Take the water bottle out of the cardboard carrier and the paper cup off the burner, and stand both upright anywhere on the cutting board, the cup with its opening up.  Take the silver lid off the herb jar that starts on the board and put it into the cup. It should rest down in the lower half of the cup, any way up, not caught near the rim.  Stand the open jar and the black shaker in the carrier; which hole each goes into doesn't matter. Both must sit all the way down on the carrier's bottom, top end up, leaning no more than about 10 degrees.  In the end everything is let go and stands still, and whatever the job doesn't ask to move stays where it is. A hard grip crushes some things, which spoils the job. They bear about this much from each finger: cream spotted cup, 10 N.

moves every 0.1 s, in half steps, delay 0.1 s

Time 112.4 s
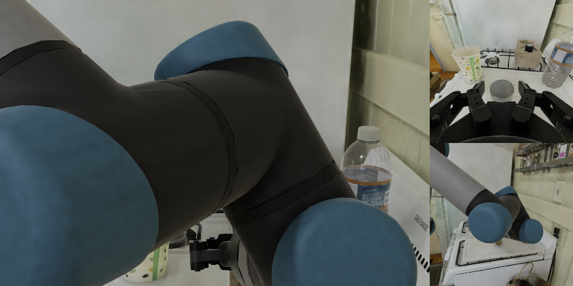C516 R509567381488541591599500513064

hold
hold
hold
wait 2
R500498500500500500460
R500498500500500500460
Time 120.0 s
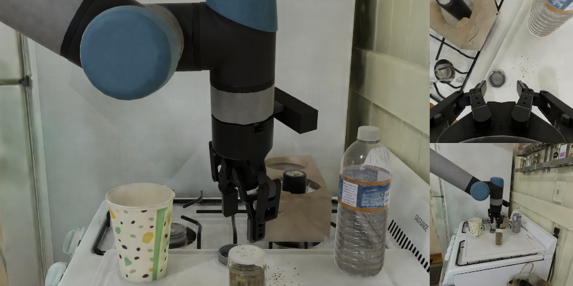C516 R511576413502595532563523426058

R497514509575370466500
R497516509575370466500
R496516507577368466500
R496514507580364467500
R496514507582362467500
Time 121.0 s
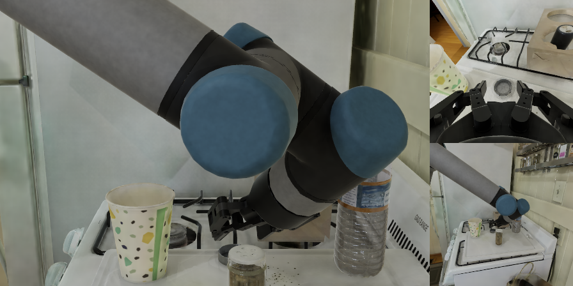C516 R509580416456561566586507550058

R485538519525462492500
R484544522513482496500
R484544524506492500500
R482544522
R485534519
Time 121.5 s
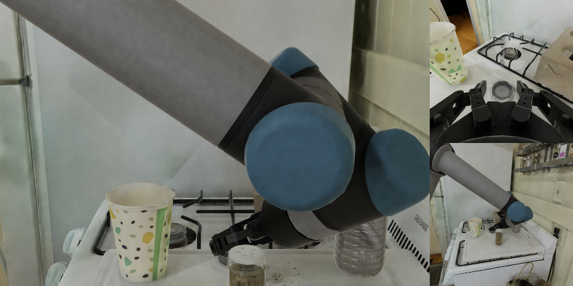C516 R508585418451557565580500560058

R490526514
R492516509500500500460
R494512506500500500460
R495508504500500500460
R495506504
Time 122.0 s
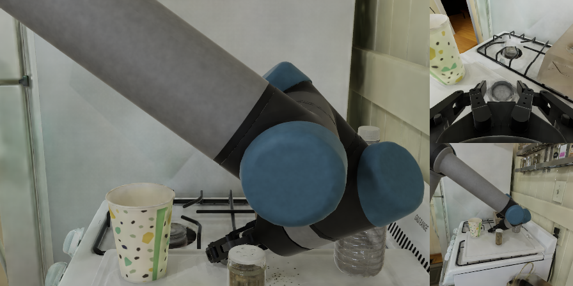C516 R507587419451557565580500560047

R497504503501500502460
R498500501501498502460
R498500501501498502460
R498500501501498502460
R500486500
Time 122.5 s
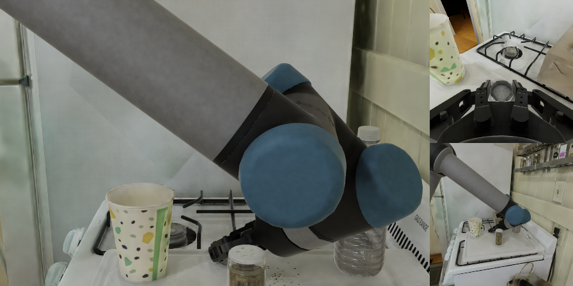C516 R506587420450557565580500561041

R500470500
R504462493483502491490
R510454486467504481490
R516460478439508464490
R520466471418512452490
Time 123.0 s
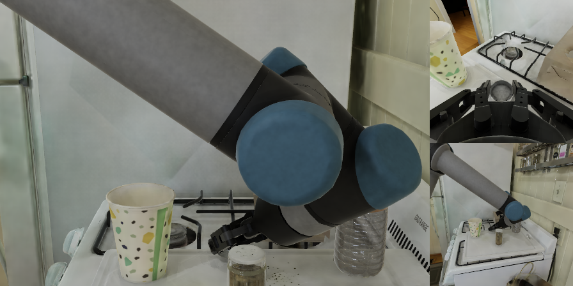C516 R507583419453564561580502560041

R525474465403514442490
R528478460395516436490
R531484457390518433490
R533488456387518432490
R533494456387518430490
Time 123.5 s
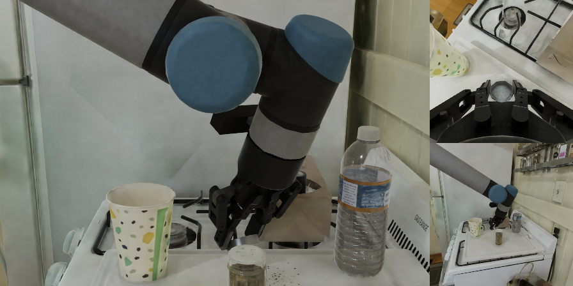C516 R510581413480596518585508553041

R531498457387518430490
R529502460388516430490
R528506460388516430490
R524506468404512440490
R519508473422510449490
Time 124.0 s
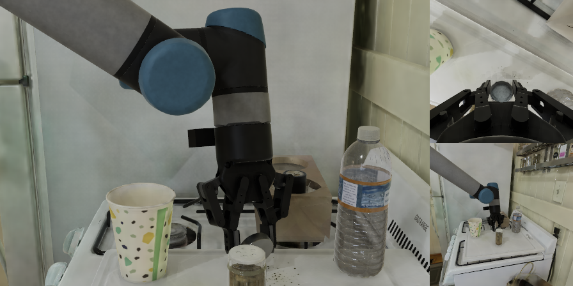C516 R515583406513591461591505541041

R512504484448508466490
R507502489468504478490
R503502495482502489490
R501502496492502494490
hold
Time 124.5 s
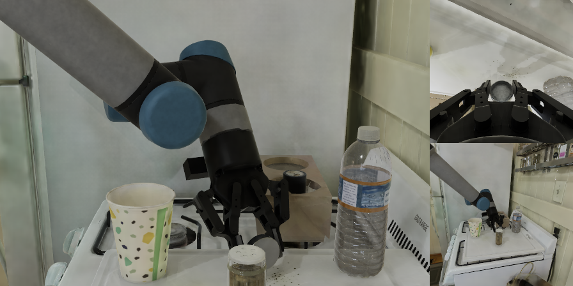C516 R516583405524577441592501538041

hold
hold
hold
hold
hold
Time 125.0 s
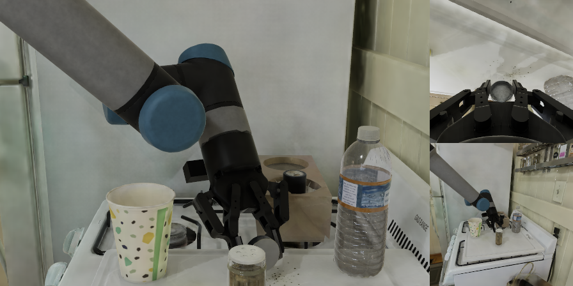C516 R516584404524577440593500538041

hold
R500510500496500499490
R500522500493500498490
R500528500493500498490
R500532500495500497490
R500526500
R500518500
R501510502
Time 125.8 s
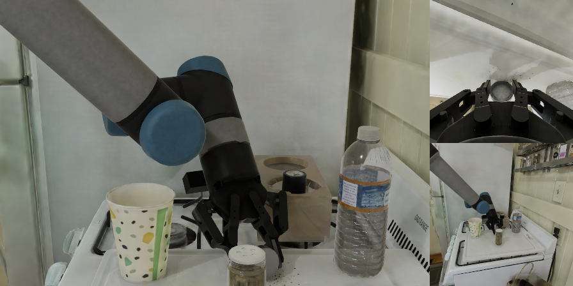C516 R516588404525575438593500538041

R501506502
R500504500498500501517
R500504500500500500517
R500504500500500500517
R500504500501500502517
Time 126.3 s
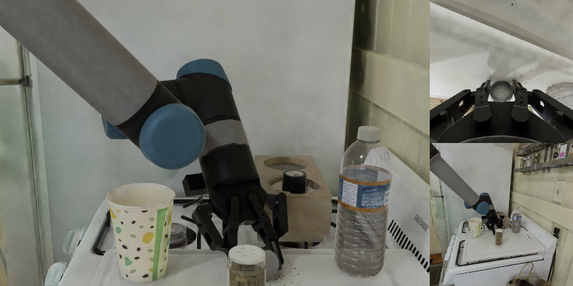C516 R516588404525574438593500538041

R500504500501500502517
hold
R500486500
R502470499
R502438499
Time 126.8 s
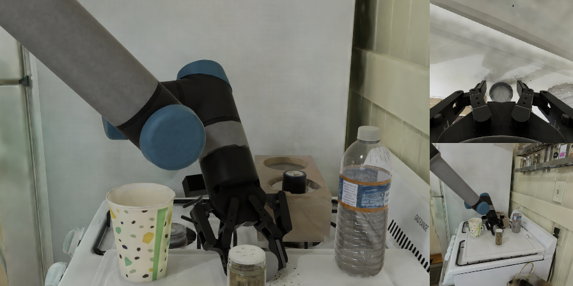C516 R516588404524575438593501538058

R504410499
R503414497512526492500
R503426495526552488500
R503448495542586481500
R501464496555612475500
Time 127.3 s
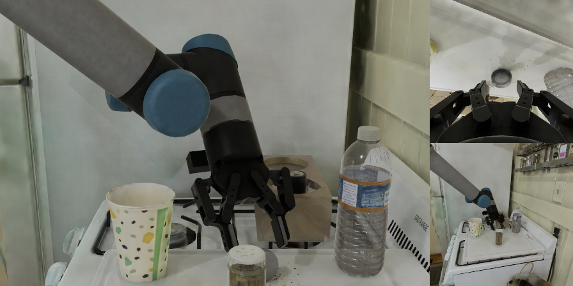C516 R516578404518578440597497526058

R501474498563630472500
R501478498566638469500
R502482499568644471500
R504482499570646470500
R506482500568640471500
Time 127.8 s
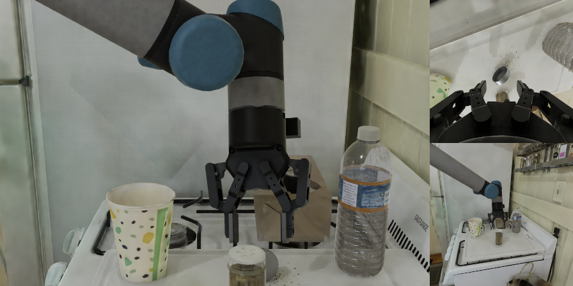C516 R515577403497594465588486455058

R508482500566636471500
R508484500554612477500
R506486498542588481500
R504490499528558487500
R502492499517534493500
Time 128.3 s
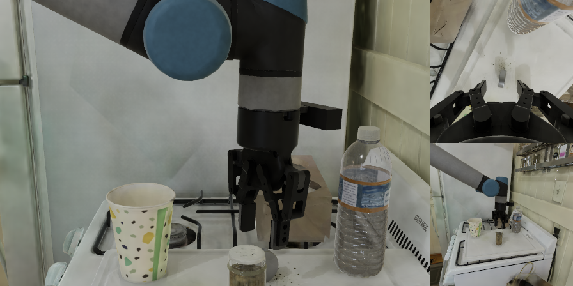C516 R516575403497600496545498411058

R502494499509518495500
R499494498503508497500
R499494498
R499494498
R500494500
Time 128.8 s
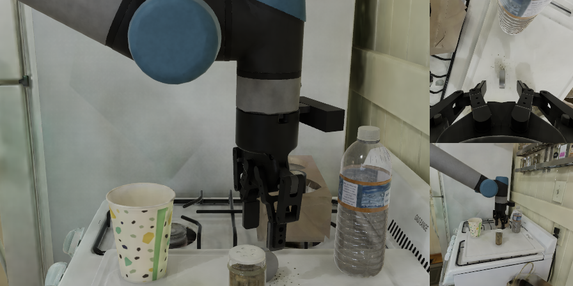C516 R516575403499600500538500408058

hold
hold
hold
hold
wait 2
R498512499500500500478
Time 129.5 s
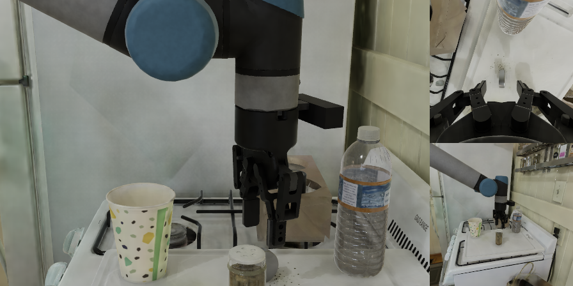C516 R517574403500600500538500408058

R495524497500500500478
R494536495500500500478
R494544495
R496546495501500502488
R497546497
